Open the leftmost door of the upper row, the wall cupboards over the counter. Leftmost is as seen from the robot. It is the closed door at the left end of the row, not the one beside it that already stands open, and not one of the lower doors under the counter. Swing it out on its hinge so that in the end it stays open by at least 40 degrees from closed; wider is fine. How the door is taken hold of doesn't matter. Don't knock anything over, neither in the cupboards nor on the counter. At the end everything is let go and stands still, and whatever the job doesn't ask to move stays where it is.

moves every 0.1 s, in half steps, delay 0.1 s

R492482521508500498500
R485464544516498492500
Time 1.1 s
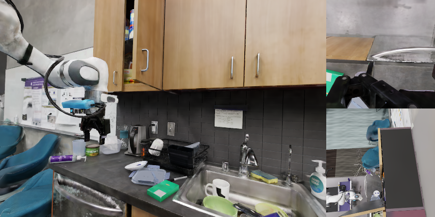C499 R429540396499600499411500546089e378456288

R472436580529498487500
R460412604539498483500
R451396616545500482500
R449390620548500483500
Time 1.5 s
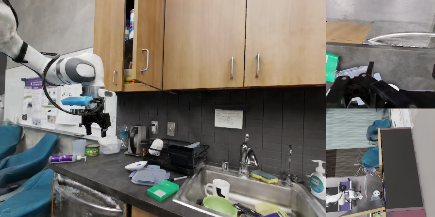C499 R426533407506599512410500543089e378456288

R450390619549500484500
R452392618549500484500
R455394619549498484500
R456394620546498484500
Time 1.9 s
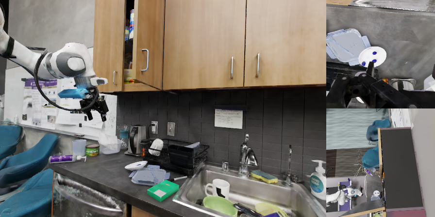C499 R419517425516592536409499542089e376457286

R457394622546498484500
R459396625546500484500
R466398628545500482500
R473398629544500480500
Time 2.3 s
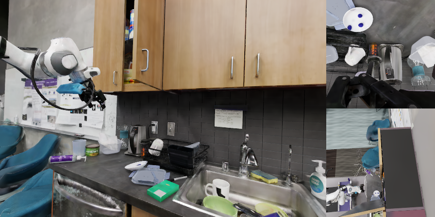C499 R412501443522579558408497539089e375456289

R477398631544500480500
R478396633544500480500
R479394635544500480500
R478394637544498480500
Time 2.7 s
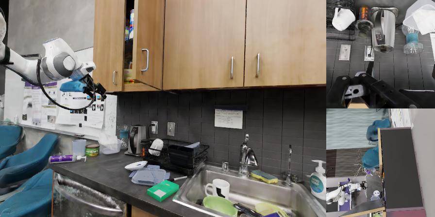C499 R407486460528560575407497537089e372455298

R478392637545498482500
R481392638545498482500
R483390639546498484500
R486388635545496485500
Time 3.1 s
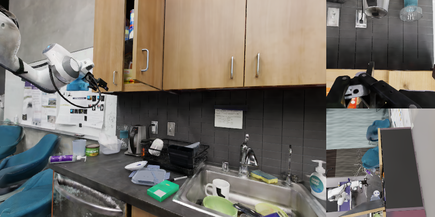C499 R402471479533538586407499536089e367454312

R492416598533498489500
R496414594532498488500
R495432566524498490500
R495420580529498487500
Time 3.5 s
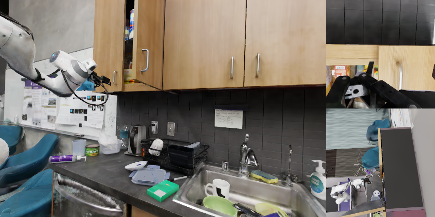C499 R401460495533520592406498534089e362457329

R501420579531500486500
R506420583532502483500
R508444560523504488500
R504466537515504491500
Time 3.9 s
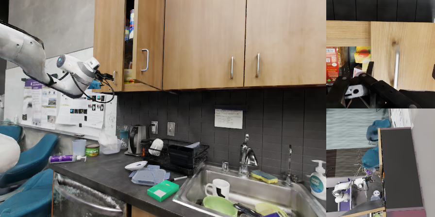C499 R402450505532506595405499532089e360461341

R495480519509502495500
R493482511508502498500
R495482508506502499500
R499484505506502499500
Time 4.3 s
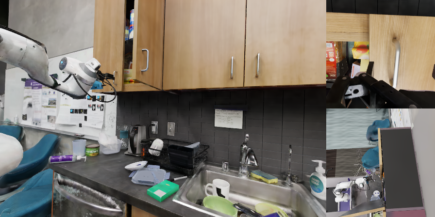C499 R402448508532502595405500532089e358463345

R499488505
R500494504
hold
hold
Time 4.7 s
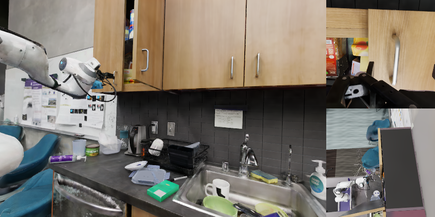C499 R401447509533500594406500533089e357465347

hold
hold
hold
hold
R510490517500500500482
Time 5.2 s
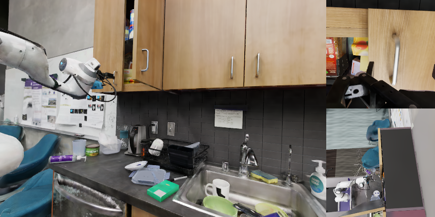C499 R401447509533500594406500533089e357465348

R521482539500500500482
R526480550498500501467
R528480551499500503477
R521480539498500504466
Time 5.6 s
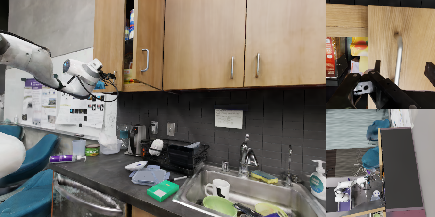C499 R404446514533499594406501533068e359466352

R512480528497500502471
R505482516497500502460
R499484505496500500460
R498488501496500500465
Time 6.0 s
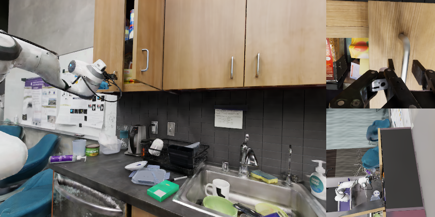C499 R406445519533498594406500533030e363467356

R496490498496500500476
R498492497496500500486
R501492497496500500491
R501492497496500500491
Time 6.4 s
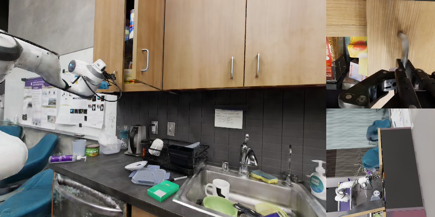C499 R406444519533498594406499533009e364467357

R501492497496500500491
R501492497
R501492497
R501492497
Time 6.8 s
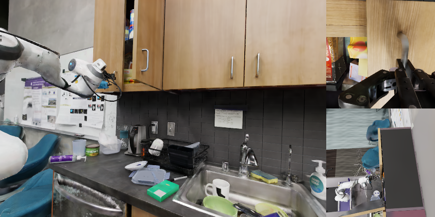C499 R406444519533500594406499533009e365466356

R501492497
R492494484501504497491
R483496473502508499491
R467498452502514499491
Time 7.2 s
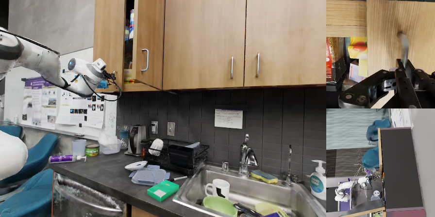C499 R406444518533501594406500533009e364465355

R453500437503520498491
R439500427505524497491
R429500421505526497491
R433500428507524496491
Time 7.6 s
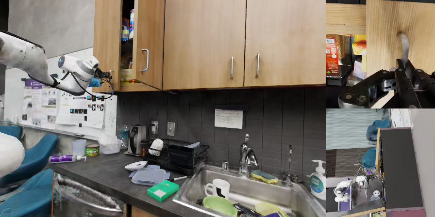C499 R400444511541504591409500541009e355466348

R425500431508524498491
R420500434510524497491
R416500434510524497491
R408500437509524495491
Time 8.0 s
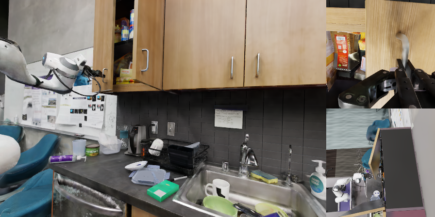C499 R391444503552504585415500552009e343472341

R400500439509524495491
R397500441509524495491
R393500450509524495491
R391500456510524497491
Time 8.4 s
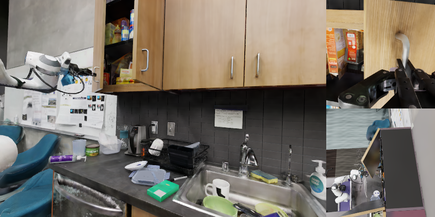C499 R379444495563504578422501563009e333479335

R396502463508524498491
R401502471508522498491
R413502480506520499491
R429502487506518499491
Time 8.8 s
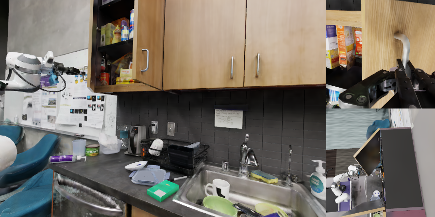C499 R364444489571502570430501571009e327486334

R446502493506516499491
R467502496504512500491
R473502498504510500491
R476502498504508500491
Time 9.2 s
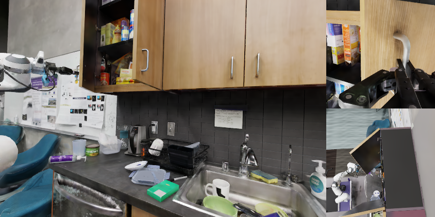C499 R356444488576502565435501576009e325490337

R474502499504508500491
R474502499504508500491
R474502499504506500491
R474502499504506500491
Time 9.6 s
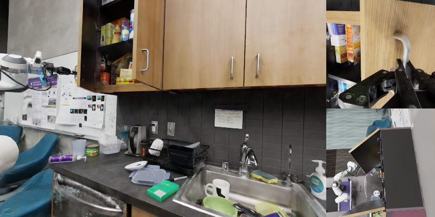C499 R353444487578502562438501578009e325491339

R471502499504506500491
R476502498
R479502501
R484502500
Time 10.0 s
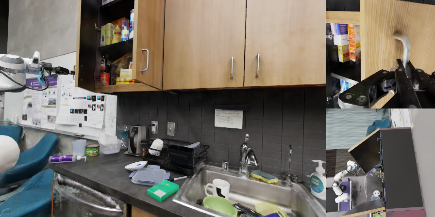C499 R351444487580502560440501580009e325492341

R488502500
R488502500
R489502502
R491502501
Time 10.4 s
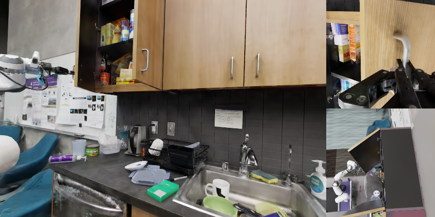C499 R350444487580502559441501580009e325492342

R494502501
hold
hold
R503502501
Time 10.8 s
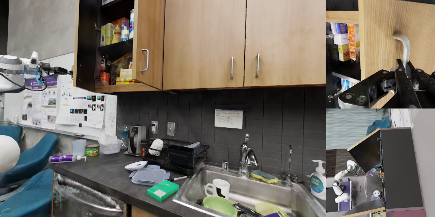C499 R348444487580500560440500580009e325494342

R505502501
R505502501
R505502501
R502502499500500500527
R499500498500500500527
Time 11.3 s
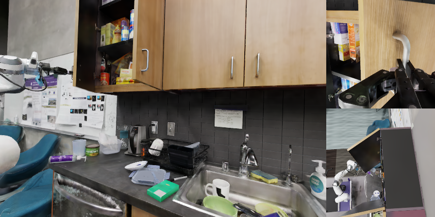C499 R348444487580500559441500580009e324494342

R495500496500500500533
R491500494500500500523
R467500476500498500527
R444498457500498500518
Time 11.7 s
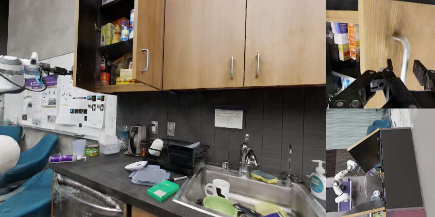C499 R348444487580500559441500580041e324495342

R449498458500500500514
R448496445499500503525
R456496443499502503517
R463494443501502502516
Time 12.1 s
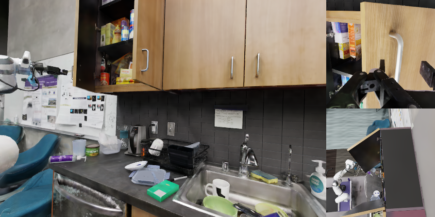C499 R340445482580500560440500580063e322496338

R468496447500502500506
R479498457
R490500460498502501514
R496498463498502501514
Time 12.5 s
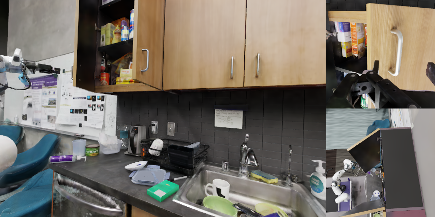C499 R335444476580499560440500580075e321496334

R499498463498502501512
R500498465
R498500466
R498500466
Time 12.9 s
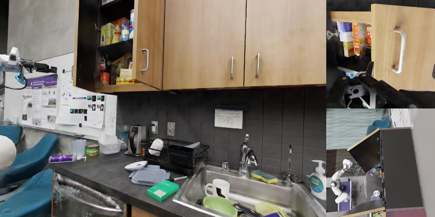C499 R334444473580500560440499580089e320497331

R498500466
R501500471
R503500477
R503500482
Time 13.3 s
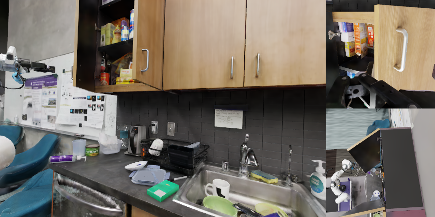C499 R333444470580500560440499580089e319497329

R505500485
R503500486
R503500486
R502498487
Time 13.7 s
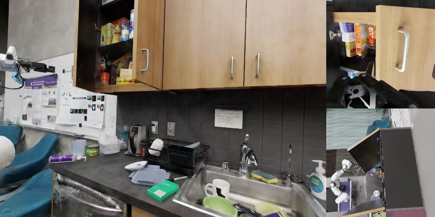C499 R334444470580500560440499580089e319497328

R501498490
R501498495
hold
hold
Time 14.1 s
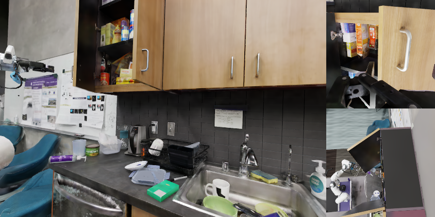C499 R334444468580501560440499580089e319497327

hold
hold
hold
hold
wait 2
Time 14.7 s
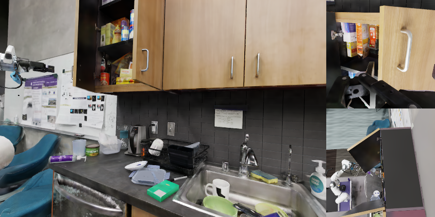C499 R334444468580501559441500580089e319497327

hold
hold
hold
hold
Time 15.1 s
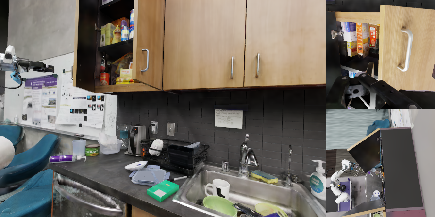C499 R334444468581500559441500581089e319497327

hold
hold
hold
hold
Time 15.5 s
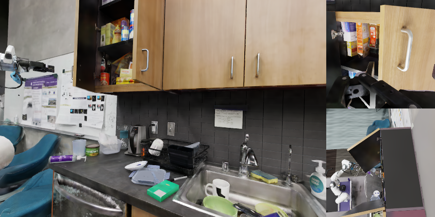C499 R334444468581500559441500581089e319497327

done
